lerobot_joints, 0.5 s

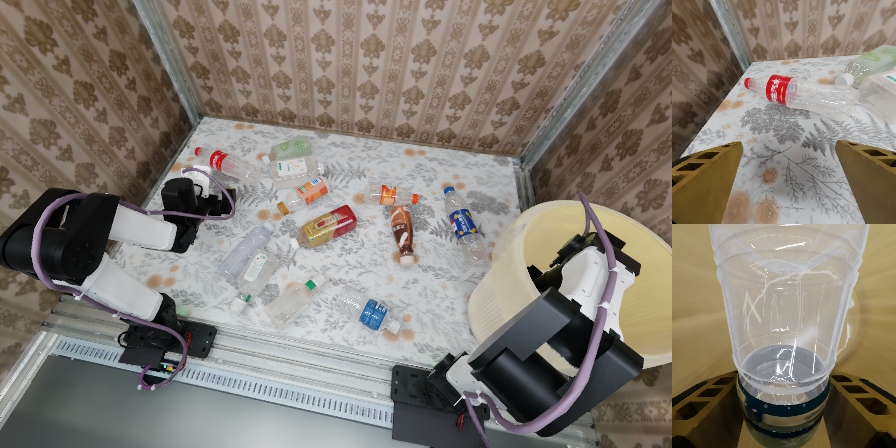R joints -41 81 57 -62 -2 4, 192 -455 97, 7 -3 -100, -68 -73 -2, 61. L joints -1 90 21 45 -8 3, 377 348 73, 88 19 -43, 17 -98 -10, 94. Camera -92 -100 751, 53 10 -84, 19 -98 0
{"right_j1.pos": -41.2, "right_j2.pos": 80.7, "right_j3.pos": 56.9, "right_j4.pos": -61.7, "right_j5.pos": -1.9, "right_j6.pos": 3.7, "right_grip.pos": 65, "left_j1.pos": -0.5, "left_j2.pos": 89.9, "left_j3.pos": 20.6, "left_j4.pos": 44.5, "left_j5.pos": -8.4, "left_j6.pos": 2.6, "left_grip.pos": 100}

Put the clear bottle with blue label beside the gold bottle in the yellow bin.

{"right_j1.pos": -39.4, "right_j2.pos": 89.0, "right_j3.pos": 48.6, "right_j4.pos": -46.0, "right_j5.pos": -0.5, "right_j6.pos": 6.9, "right_grip.pos": 27, "left_j1.pos": -0.5, "left_j2.pos": 89.9, "left_j3.pos": 20.6, "left_j4.pos": 44.5, "left_j5.pos": -8.4, "left_j6.pos": 2.6, "left_grip.pos": 100}
